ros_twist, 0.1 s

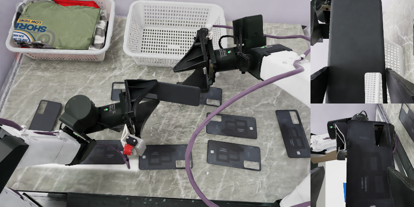R 335 -55 216, -4 98 -18, -3 -18 -98, 86. L 297 12 186, 22 -97 6, -17 -10 -98, 76. Camera 9 12 702, 46 0 -89, 1 -100 0

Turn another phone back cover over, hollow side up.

right_twist: {linear: {x: -0.003, y: -0.001, z: -0.004}, angular: {x: 0.00, y: 0.00, z: 0.00}}
right_gripper: {position: 0.086}
left_twist: {linear: {x: 0.000, y: 0.000, z: 0.000}, angular: {x: 0.00, y: 0.00, z: 0.00}}
left_gripper: {position: 0.063}
